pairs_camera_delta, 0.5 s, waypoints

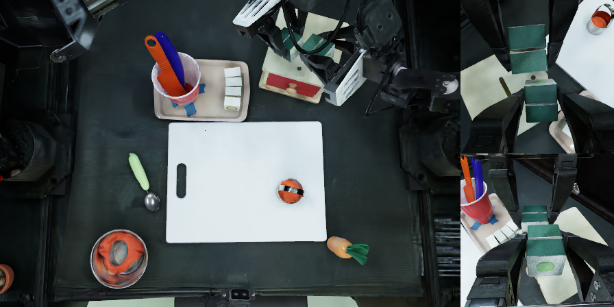R 147 -187 541, -67 -50 54, 66 -75 12, 37. L 111 -203 563, 47 56 68, -69 71 -10, 36. Camera 713, 0 -14 -99

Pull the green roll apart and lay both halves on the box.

R: position x=+4 y=+2 z=+4 rotation rx=+0.1 ry=+0.6 rz=-0.3 grip=-17 | L: position x=-12 y=-20 z=+6 rotation rx=+0.8 ry=-1.5 rz=-1.5 grip=-16
